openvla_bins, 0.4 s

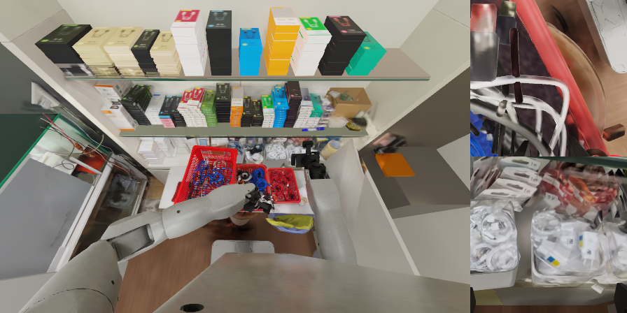R 368 -10 829, 10 -38 92, 99 -7 -14, 89. L 75 248 780, 7 50 86, -45 79 -42, 25. Base. Head 0 60. Camera 914, 0 -51 -86

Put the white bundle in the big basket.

128 128 128 128 128 128 253 129 126 129 129 129 127 0 128 128 128 128 128
